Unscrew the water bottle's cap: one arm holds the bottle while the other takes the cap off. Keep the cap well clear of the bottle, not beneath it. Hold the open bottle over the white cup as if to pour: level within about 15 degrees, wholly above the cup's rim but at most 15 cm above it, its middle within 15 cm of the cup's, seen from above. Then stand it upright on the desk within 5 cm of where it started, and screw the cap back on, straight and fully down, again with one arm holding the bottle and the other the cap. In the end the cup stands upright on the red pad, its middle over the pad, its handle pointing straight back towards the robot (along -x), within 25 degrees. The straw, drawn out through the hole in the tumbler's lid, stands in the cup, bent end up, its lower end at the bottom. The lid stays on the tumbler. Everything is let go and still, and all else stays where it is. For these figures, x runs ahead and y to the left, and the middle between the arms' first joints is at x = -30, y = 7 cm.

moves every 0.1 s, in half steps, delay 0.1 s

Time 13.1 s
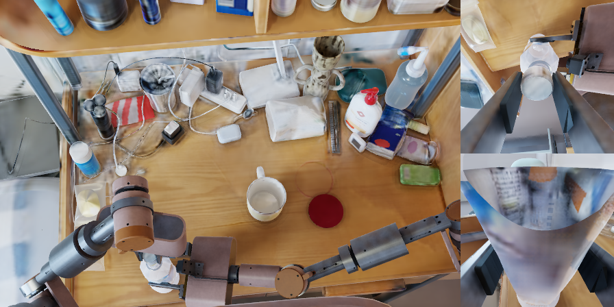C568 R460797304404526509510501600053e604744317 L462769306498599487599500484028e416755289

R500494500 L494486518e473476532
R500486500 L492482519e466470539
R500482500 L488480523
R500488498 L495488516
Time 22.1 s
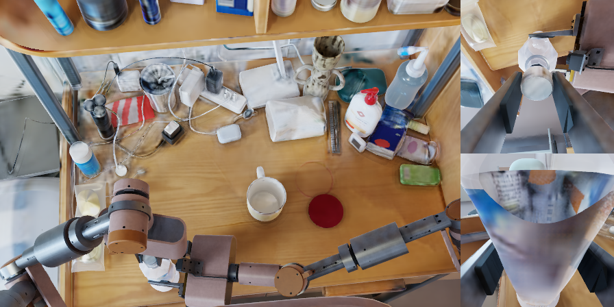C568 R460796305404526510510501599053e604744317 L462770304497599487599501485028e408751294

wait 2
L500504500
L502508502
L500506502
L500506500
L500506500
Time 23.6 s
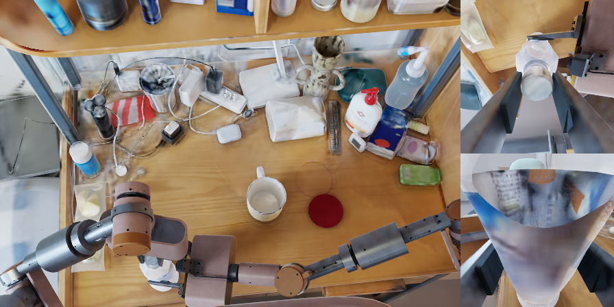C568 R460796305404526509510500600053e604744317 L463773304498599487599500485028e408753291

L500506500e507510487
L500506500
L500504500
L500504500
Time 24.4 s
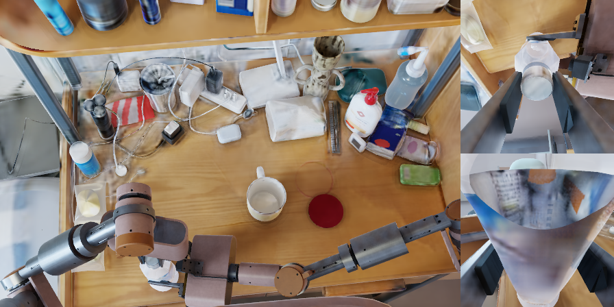C568 R460796305404526509510500600053e605744317 L463774304498599487599500485028e409754290

hold
R500500500500492500500 L500500500500514500500
R500500500500484500500 L500500500500530500500
R500500500500482500500 L500500500500536500500
R500500502502484500500 L500502500500534500500e504498504
R500500502502484500500 L500502502500534500500e508502499
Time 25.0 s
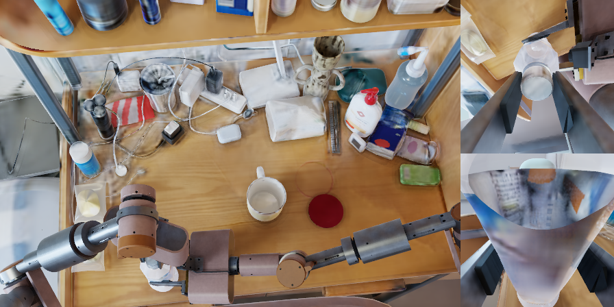C568 R460796304403526498498501600053e607747313 L463774304495599488592500461028e408752292

R500500502500484500500 L500502500500534500500
R502500502500484500500 L500502500500534500500
R501498508496486502500e493538441 L498502502500534500500
R500498504496484502500 L498502502502534500500e509504495
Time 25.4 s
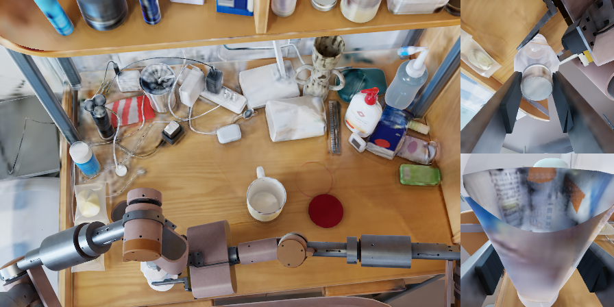C568 R460796304405526485484500599053e609757300 L463775304492599489578499438028e408752293

R500498502498484500500 L498502500502534500500e515510489
R500500502500484500500 L500502498500534500500
R500498502498484500500 L498502500500534502500
R498498502498484500500 L500500500500534502500e508502499
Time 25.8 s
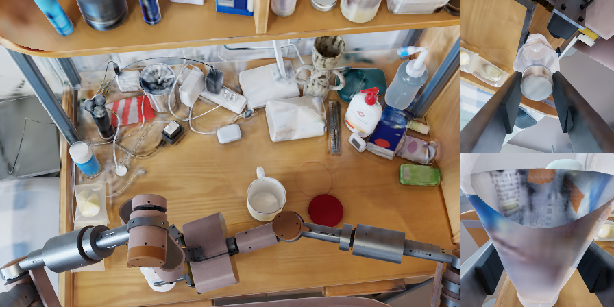C568 R460796303407525473472501596053e605757299 L463776304489599492559500419028e409751293

R500500500500482500500 L500500500500536500500e513508491
R500500500500482500500 L500500500500534500500
R500500502500484500500 L498500500500534500500
R498500502500484500500 L498500500500534500500e509508491
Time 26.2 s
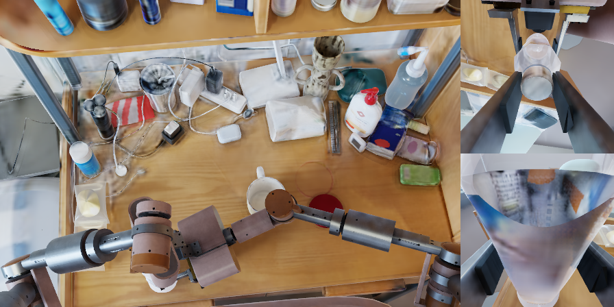C568 R460796302412525460459501591053e599755302 L463776304487599495535500406028e410752293

R498502502500482500500 L498500502502534500500e520518478
R500500502500482500500e463476527 L500500500500534500500
R500500502500484500500e463474529 L500502500500534500500
R500500500500484498500 L500500500500534500500e520518476
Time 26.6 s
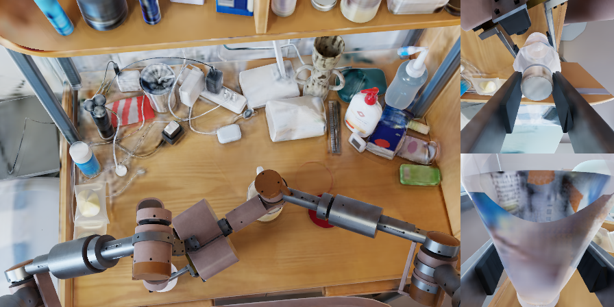C568 R460796303416524451449501586053e593752306 L463776304487599498512500401028e411753291

R500502500502482498500 L500500498500534500500e523520474
R500502500502488500500 L500500498500522500500
L500500498500508502500
hold
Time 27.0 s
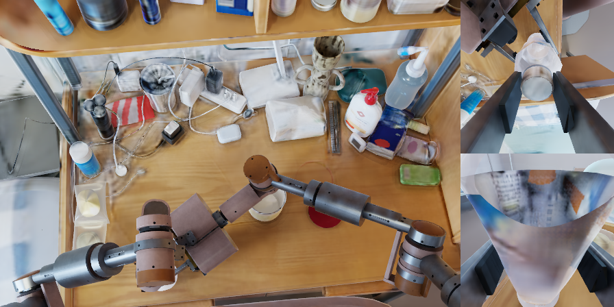C568 R460796303422525443441500581053e586748309 L463776305486599502496501400029e414756288

hold
hold
hold
R500500500500500500526 L500500500500502500518
R500500502500500500526 L500500500500502500518
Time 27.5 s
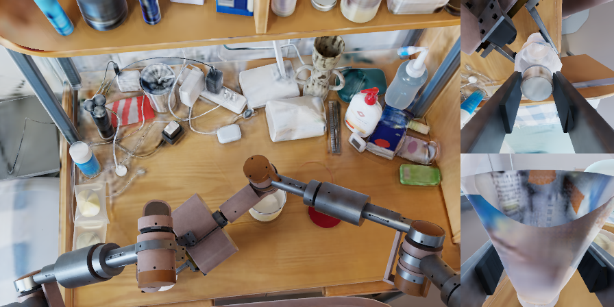C568 R460797303422525443441500581068e586748309 L463776304486599502492500400041e414756288

R500500500500500500509 L500500500500498500505
hold
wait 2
R509494507500496500500 L500494500
R517488514500492500500 L500486500
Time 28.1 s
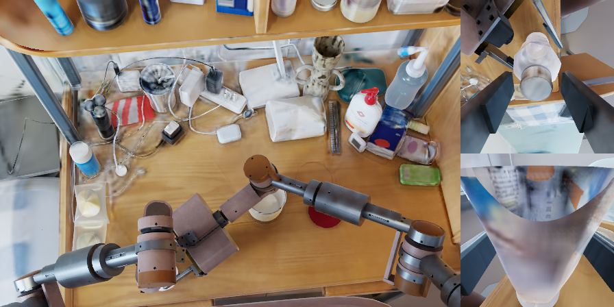C568 R461797302423525442440501580078e586747309 L463775304486599501493500400047e414756288

R519486516500492500500 L500484500
R521486516500492500500 L500484500
R521486516500490500500 L500482502
R521486516500490500500 L500482502
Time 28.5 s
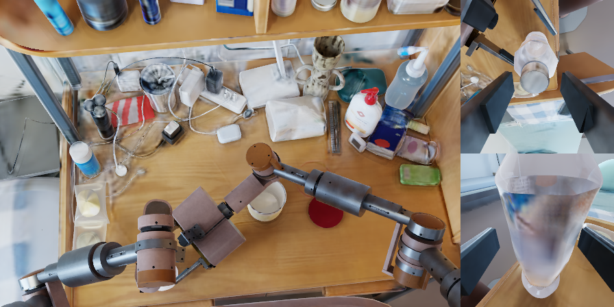C568 R466795306427526437435501576078e585745312 L463772304485599501493500400047e417755289

R519486516500492500500 L502484500
R519488516500492500500e494474524 L502484500
R511492511e496480520 L500490500
R507492513504496496500 L501488508
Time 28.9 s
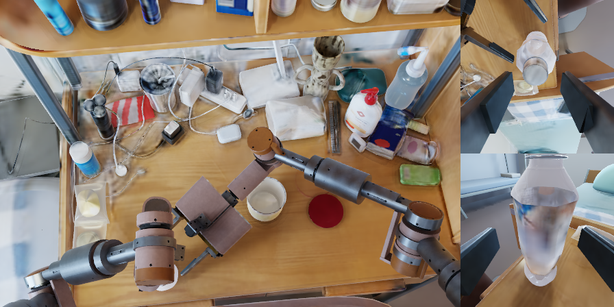C568 R469791309430525433431500572078e583740316 L463769304485599501493500400047e419754290

R506486519507494495500 L502482516
R506484523507492495500 L502478520e495476532
R506484523507492495500 L502478518e491472535
R506484523507494495500 L500478520
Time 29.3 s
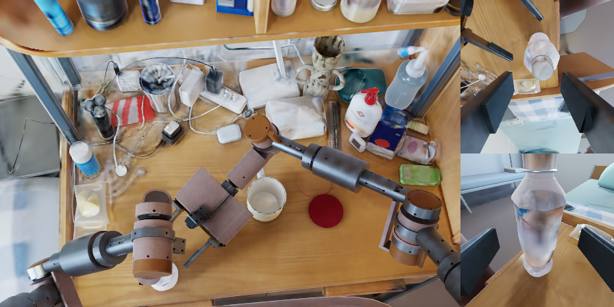C568 R470788312435530431427500569078e581736320 L464765307486599501492500400047e420751294

R506484523507494495500 L500478520
R506484523507492495500 L500478520
R504484522507492495500 L502478518e487468535
R501490512502496496500 L501486510e483474529
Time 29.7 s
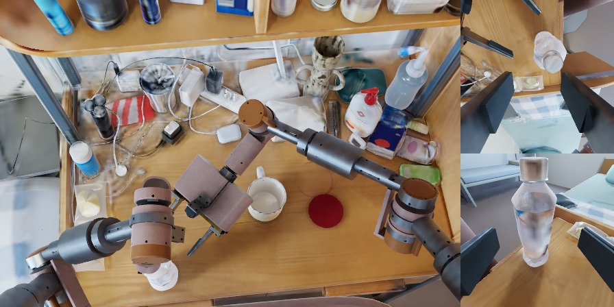C568 R472785317440536429424500565078e578731323 L464761311487599501493500400047e420747298

R500496504 L497494506
hold
hold
hold
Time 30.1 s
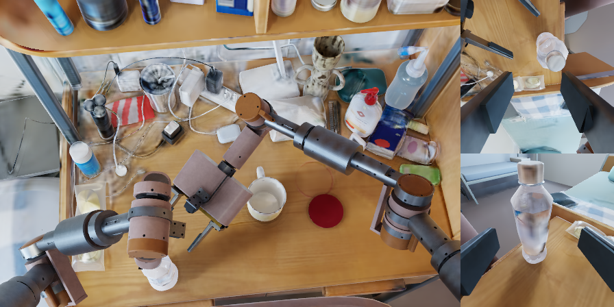C568 R472785318440537429424500564078e576729323 L464760312487599501493501400047e418745301

R506504499502498498500e506500503
R516512496507494491500e509496507
R534522499514488481500e515492511
R550528501522484476500e518486518
R563536510531482471500e526482523
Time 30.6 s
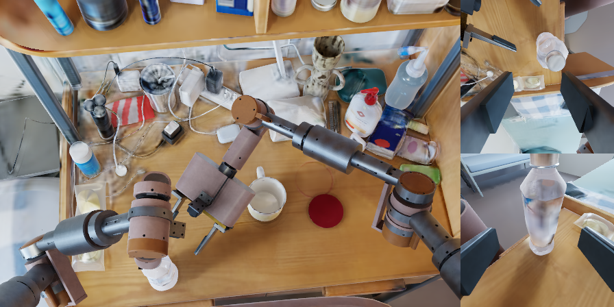C568 R478789317451550429419505559078e578727325 L464760312487599501493500400047e418745301

R574538521537480467500e524478522
R581536538542482464500e524476524
R581530554548484464500e526472525
R578520568551486467500e528470525
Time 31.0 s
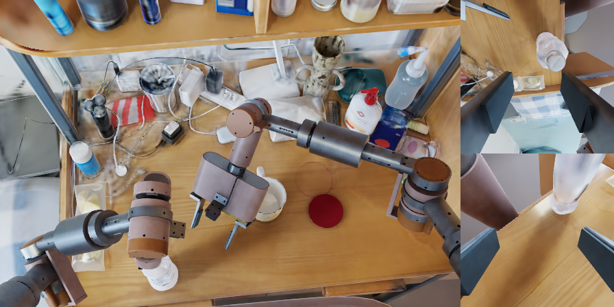C568 R494797324477579444415511551078e584723330 L464760312487599501493500400047e418745301

R573508577553490471500e530470525
R563496582552494477500e530472523
R551486581550496483500e526474519
R537478574545496488500e523476516
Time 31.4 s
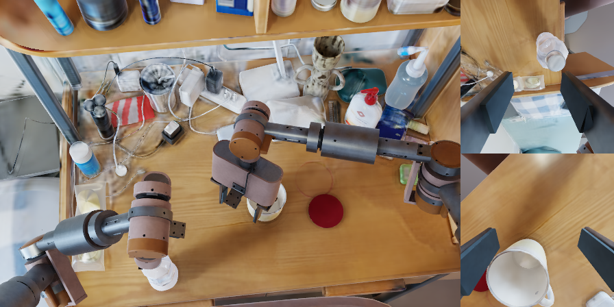C568 R507797341495597477415508552078e589717334 L464760312487599501493500400047e418745301

R526476561539496492500e519480514
R516478544529498495500e513484509
R510486525516500498500e510490505
R503494508506500501500e506496503
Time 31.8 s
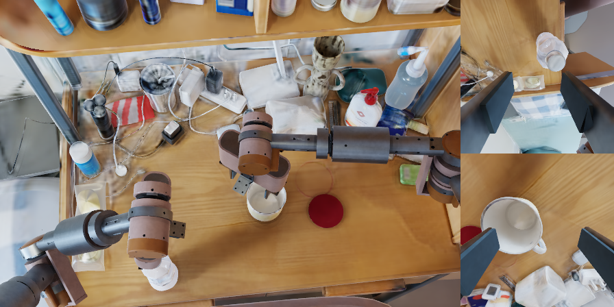C568 R511793350500600499414500552078e592714337 L464760312487599501493500400047e418745301

hold
hold
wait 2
R500512502500500500495
R498524504500500500495
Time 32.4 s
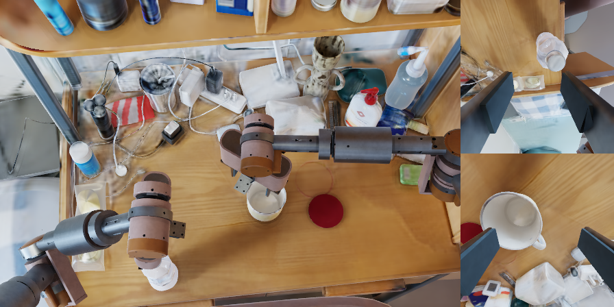C568 R512794351499600499414500551075e592715336 L464760312487599501493500400047e418745301

R498528502500500500494e490544477
R498528502500500498494e490552473
R496530500498500500494
R496524500500500502494
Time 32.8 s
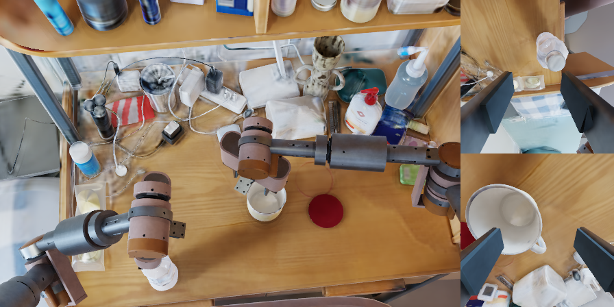C568 R512800352500600500414501551067e591721333 L464760312487599501493500400047e418745301

R498522500500500500494
R500522500500500500494e492534479
R500522498500500500494e494538475
R499522494498502500494
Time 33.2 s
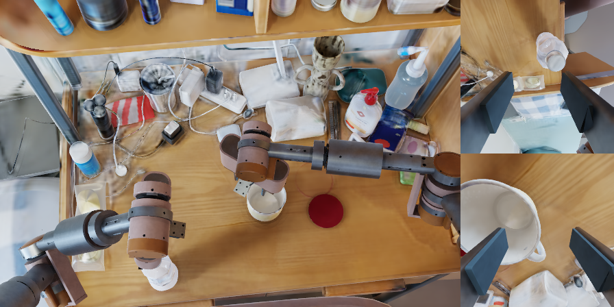C568 R511804352500600500414500551059e591725331 L464760312487599501493500400047e418745301

R498520498498500500494
R498516500500500500494
R500514500500500500494
R500514498500500500494e497520486
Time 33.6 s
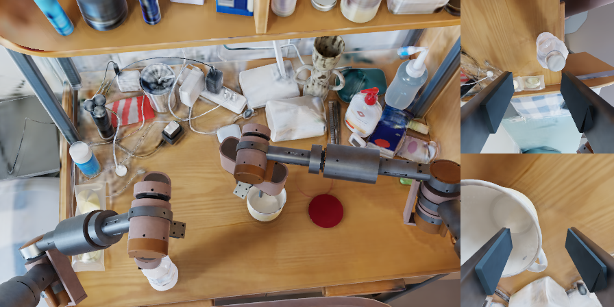C568 R511807352500600500414500551051e590728328 L464760312487599501493500400047e418745301

R500514500500500500494e495520485
R498508498500500500494
R498502498500500500494
R498500498500500500494
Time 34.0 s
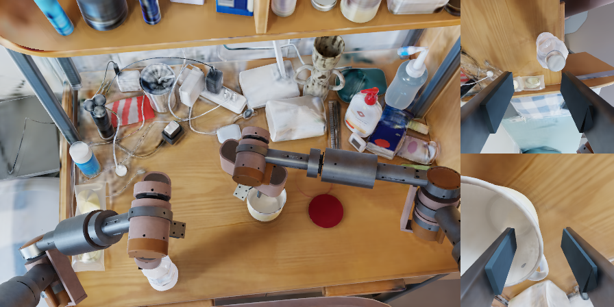C568 R511809352500600500414500551042e589730327 L464760312487599501493500400047e418745301

R500500500500500500494
R500500500498500500494
R500500498498500500494
R500500500500500500494
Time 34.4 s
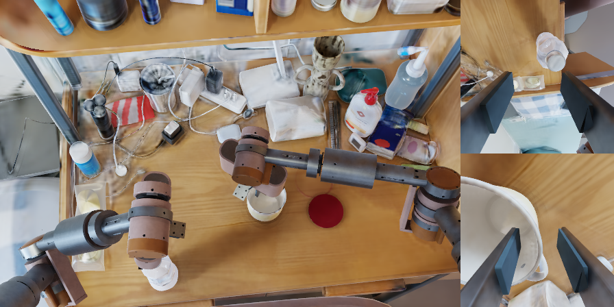C568 R511809352500600500414500551034e589730327 L464760312487599501493500400047e418745301

R500500500500500500494
R500500500500500500494
R500500500500500500494
R500500500500500500494
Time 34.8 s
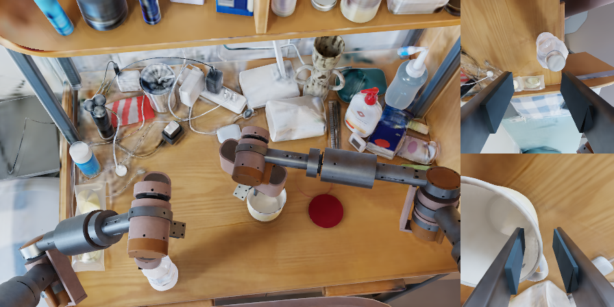C568 R511809352500600500414500551025e589730327 L464760312487599501493500400047e418745301

R500500500500500500494
R500500500500500500494
R500500500500500500494
R500500500500500500494
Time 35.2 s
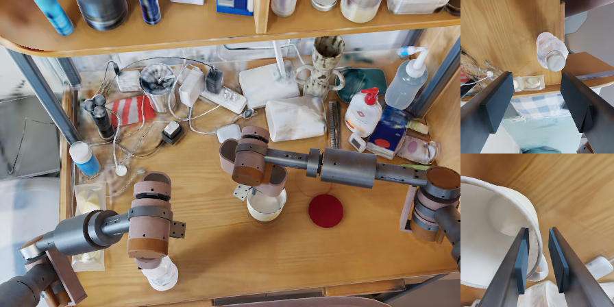C568 R511809352500600500414500551017e589730327 L464760312487599501493500400047e418745301

R500502500500500500494
R500500500500500500495
R500500500500500500495
R500500500500500500495
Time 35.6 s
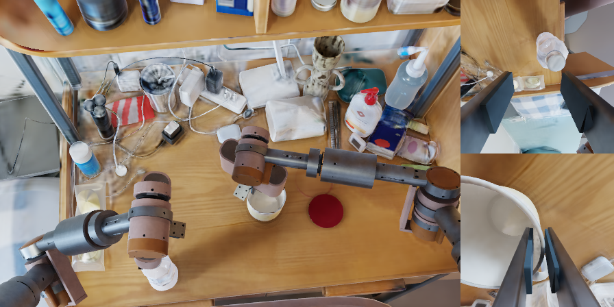C568 R512809352501600500414501551009e589730327 L464760312487599501493500400047e418745301

R500500500500500500495
R500500500500500502495
R500500500500500502495
R498500500500500500495
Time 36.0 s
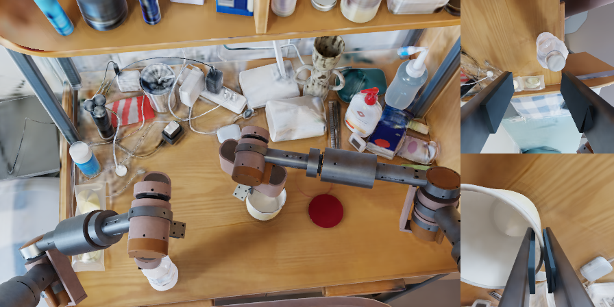C568 R511809352500600500414500551007e589730327 L464760312487599501493500400047e418745301

R498500500500500500507
R500490500
R500478500
R500470500
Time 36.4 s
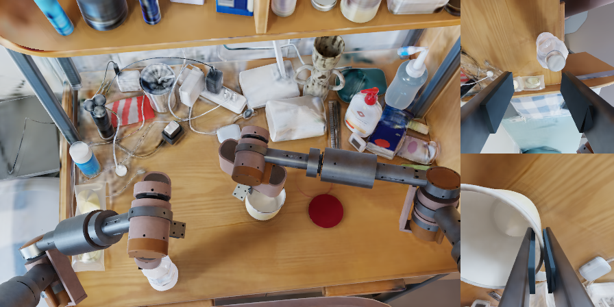C568 R511808351500600499414500551007e589729327 L464760312487599501493500400047e418745301

R500476500
R500490502500454500500
R502498502500406500500e501490506
R504498502502398500500e503490506
